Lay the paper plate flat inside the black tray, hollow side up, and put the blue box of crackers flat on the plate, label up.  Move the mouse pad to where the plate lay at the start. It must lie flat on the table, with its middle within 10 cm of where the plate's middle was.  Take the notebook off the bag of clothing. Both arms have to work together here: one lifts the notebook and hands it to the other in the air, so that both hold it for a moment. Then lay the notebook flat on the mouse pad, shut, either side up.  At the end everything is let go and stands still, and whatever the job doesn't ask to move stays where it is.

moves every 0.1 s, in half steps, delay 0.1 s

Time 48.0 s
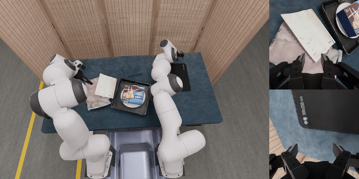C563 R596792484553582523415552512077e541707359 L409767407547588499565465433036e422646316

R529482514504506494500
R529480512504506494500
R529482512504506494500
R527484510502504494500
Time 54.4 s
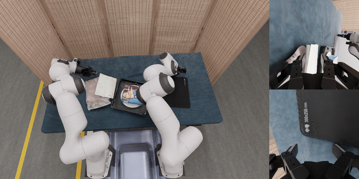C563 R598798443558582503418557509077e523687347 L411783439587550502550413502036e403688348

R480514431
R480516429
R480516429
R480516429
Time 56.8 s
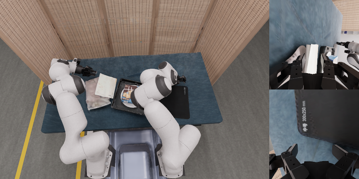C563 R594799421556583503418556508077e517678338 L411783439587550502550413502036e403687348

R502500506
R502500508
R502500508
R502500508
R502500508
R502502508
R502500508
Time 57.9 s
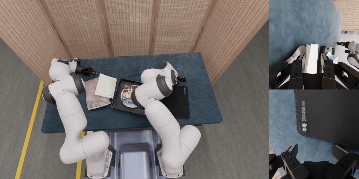C563 R594800421555583502417555507077e518677338 L411783439587550502550413502036e403687348

R502498506
R502500504
hold
hold
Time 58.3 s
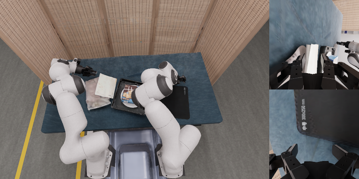C563 R594799422555583503417555507077e518677338 L411783439587550502550413502036e403688348

hold
R502486504 L504516502
R502470506 L508530502
R500440506 L512538503
R498414502500502502500 L514542503
R494396494498502506500 L514540505
R489414485496502506500 L510528507
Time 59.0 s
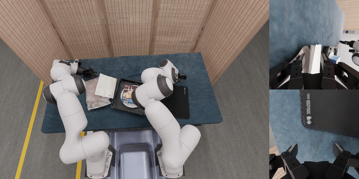C563 R595793425556583505417556508077e519675337 L412788438586551502551414502036e403689349

R474428474495502520483 L515518509
R460442463496502532483 L521512511
R453454455495502542485 L529506512
R447464449497502550500 L533502512
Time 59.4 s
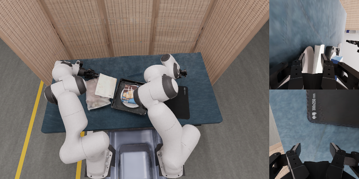C563 R592782427549587506413549508060e524665332 L414792438586551501551414502036e404691350

R441474446497502556500 L535500510
R435480448496500558500 L538498508
R433480450498500558500 L538498506500496496500
R431480452498500558500 L540496504500496496500
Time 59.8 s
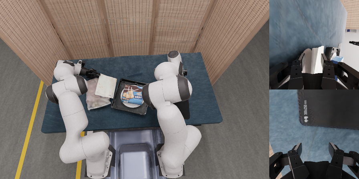C563 R587778424531595507405530509059e534656328 L418792439586552500552414501036e406691350

R429480452498498558500 L542496505500494496500
R429478452499498556500 L544494503500494494500
R429478452499498556500 L536492502500494494500
R429478454501496556500 L526492502500492494500
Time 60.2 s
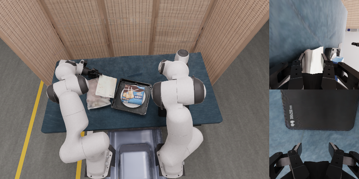C563 R579775421504600508400503509059e545649323 L422793439585552499552415500036e407690351

R427478455501496556500 L516492503500492494464
R429476456501496554500 L512492503500492494464
R428476458501496554500 L510490503500492494467
R428474458501496554500 L508488502500494494476
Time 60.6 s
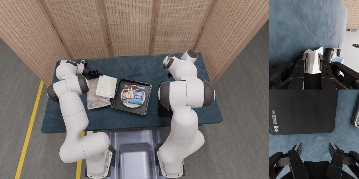C563 R572773417480598509403479509059e551647319 L422793439585552499552415501014e407690351

R428474460501496554500 L508486504502494494486
R428474460503496554500 L508486504500494494490
R430472462503496554500 L508468504500494494490
R430472464503496554500 L508450504500494494490
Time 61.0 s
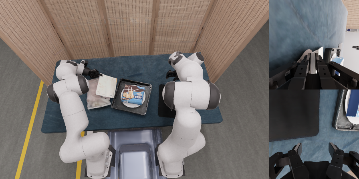C563 R565770414457590510410457508059e555646318 L423793439585552499552415500010e407689350

R430470464505496554500 L506424502501494488491
R430470466505498554500 L506404500499492482491
R434470470505498550500 L504390498498492472492
R438472470505498546500 L502384498496490466493
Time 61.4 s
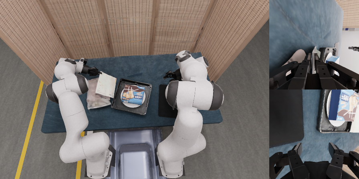C563 R558767411437577510423437507059e557646318 L423783440587549499549413498006e407686349

R445476475504498540500 L504392496496492462494
R443478474503498542500 L506418498496492470494
R439478474505496546500 L510442503495492478494
R437478474505496550500 L512458505495494484494
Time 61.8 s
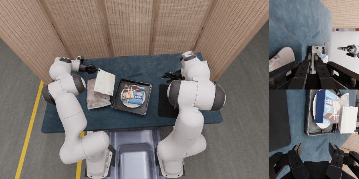C563 R551763409424564511436424506059e559646319 L422774439592540501540408498005e404684347

R437478474505498552500 L514464505495494486494
R439478476505498552500 L514464505495494486494
R439478476505500552500 L510466505495494486494
R441476478507500553500 L506470502495494490494
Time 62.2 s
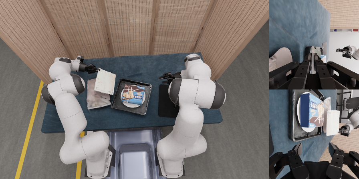C563 R544760406411545511455411505059e561648322 L423772440593537501537407499005e404684347

R441474478507500553500 L502480500496496494494
R445474481507500551500 L500488500
R451476483505500544500 L500496498
R457478485506500538500
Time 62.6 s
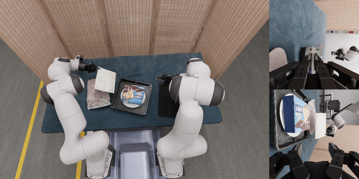C563 R538758403404527511474404503059e562651326 L423770440594534502534406501005e403683346

R469482490506500528500 L504502496
R473482490506502526500 L502502498
R474480492506502526500
R474478492504502526500
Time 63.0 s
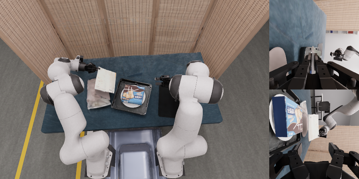C563 R534757402402514511486401502059e563654330 L424770440594534502534406502005e403683346

R473480490504502526500
R473480490504502526500
R476482493505502522500
R482486495505502518500
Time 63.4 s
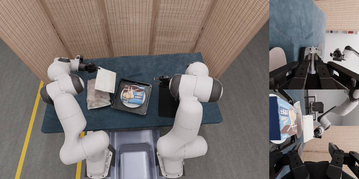C563 R532756401401506510494400502059e564655332 L424769440594534502534406502005e403683346

R488486495505502514500
R490486497505502510500
R492486500505502510500
R492486500503502510500
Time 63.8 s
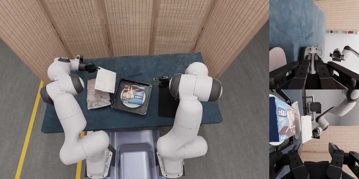C563 R531755401401504510497400501059e564656333 L424769440594534502534406502005e403683346

R492490498503502508500
R494496498
R496498496
hold
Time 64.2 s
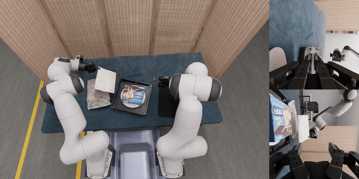C563 R531754401401500511500400500059e564656333 L424769440594534502534406502005e403683346

hold
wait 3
L522482495
L543460491
L563442486
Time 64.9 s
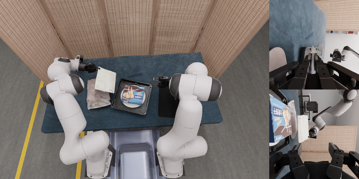C563 R530754400401500511500400500059e564656333 L425768439594534502534406502005e404681345

L583438483500500494494
L594442478501500490494
L596454476499498486494
R486498501 L596470474499498482494
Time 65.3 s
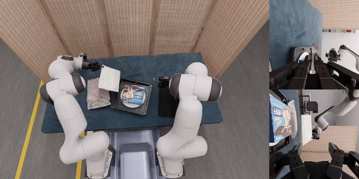C563 R530754400401500511500400500059e564656333 L437760438595531501531405500005e408675343

R474498504 L596480474499498478494
R460498506 L598484474501498476494
R452500505 L598486476501498476494
R450502505 L598486476503498476494
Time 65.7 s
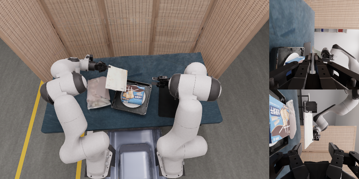C563 R527753401401498511502400500059e563656333 L450757434598521501521402502005e411671342

R454506505 L591484480503498478494
R466506504498502494500 L567484484503498484494
R474506504498502494500 L557484487503498486494
R478506505498502494500 L547484491503498488494
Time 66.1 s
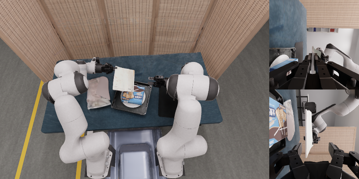C563 R521753401401497510503400499059e561656333 L463757431599510502510401502005e413670342

R480506505498502494500 L543484493503498488494
R480506505498502494500 L538486494503498490494
R482506505498502494500 L534488496503500490494
R484506505498502494500 L530488498502500492494
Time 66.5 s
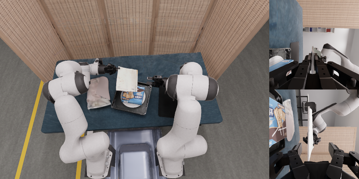C563 R518753401401497510503400499059e560656333 L469755429600505502505400502005e414670342

R486506503498502494500 L528488500504500492494
R486506503498502494500 L526488502504500494494
R486506503498502494500 L524490501502500494494
R486506503498502494500 L524490501502498494494
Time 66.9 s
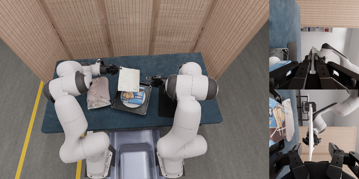C563 R517753402401497510503400499059e560656333 L472755429600503502503400501005e415670342

R488508503498502494500 L518490501502498494494
R492508503498502494500 L514492503
R494508504498502494500 L510492503
R496506504498502494500 L508492504
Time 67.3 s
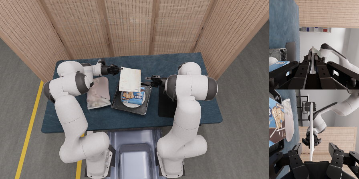C563 R516753402401497511503400499059e559655332 L474755428600501502501400502005e415670342

R496506504498502494500 L506492506
R496504502498502494500 L506492506
R496502502 L506492504
L504494504
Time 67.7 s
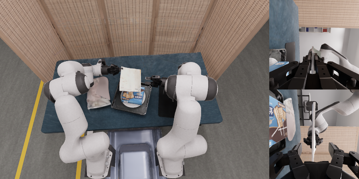C563 R516754402401499511500400499059e559655332 L474754428600500503500400501005e415670342

L500496504
hold
hold
hold
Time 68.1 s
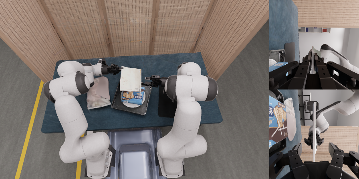C563 R515754402401500512500400500059e559654331 L475754429600500503500400500005e415670342

hold
R482500505500496500475
R467500508500492500475
R457502509500490500478
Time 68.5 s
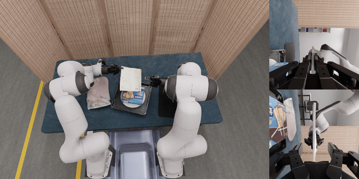C563 R514754402401500511500400500047e559654331 L474754429600500503500400500005e415670342

R465502512500490500488
R471502514500490500500
R479504517500492500500
R481508517500492500500
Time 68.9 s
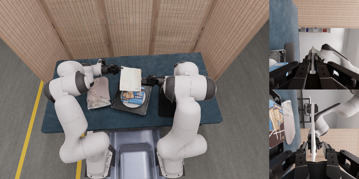C563 R509753402400500507500400500034e557654331 L474754429600500503500400500005e415670342

R481510517500492500500
R481514515500492500500
R481516515500492500500
R481516515500492500500
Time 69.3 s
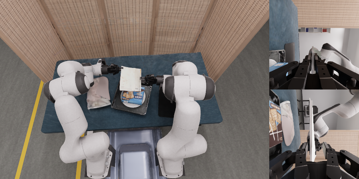C563 R506752403400500505500400500034e556655332 L474754429600500503500400500005e415670342

R487516515500494500500
R491516513
R497514514
R499514512500496500466
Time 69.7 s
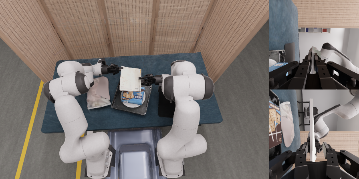C563 R504752403400500503500400501034e556655332 L474754429600500503500400500005e415670342

R499514512500496500466
R499514512502496500469
R499512510502496500479
R500504508502496500489 L502504496
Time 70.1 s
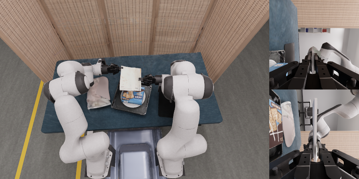C563 R504754404400500503500400501009e556656333 L474753429600500503500400500005e415670342

R500500504502498500494 L504504494
R502498502502498500494 L506502492
R502498500502498500494 L507500490
R502496500 L509500491
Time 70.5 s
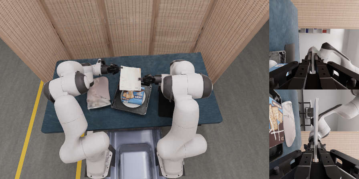C563 R504755405400501502499400501006e555657334 L473754430600500504500400500005e415670342

R502496500 L509500491
R502496500 L509500491
R502496498 L509500491
L507500490
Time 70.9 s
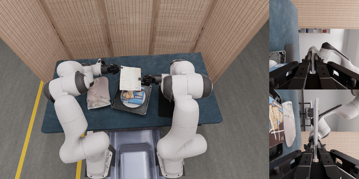C563 R504754405400501502499400500006e555657334 L474754430600500504500400500005e415670342

L506500492
L504500492
L502500492
L502502492
L502502494
L502502494
R496498500 L502502494
R496498500 L502502494
R496498500 L502502494
R496498500 L502502494
R496498500 L502502494
R496498500 L502502494
R496500500 L502502494
R496500500 L502502494
R496500502 L502502494500502500537
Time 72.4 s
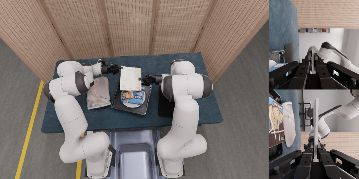C563 R505754404400501501499400500006e556657335 L474754430600500503500400500005e415670342

R496500502 L502502494500502500537
R496500502 L502502494500502502535
R496502498 L492504505502498504526
R498504494 L481502513502496504518
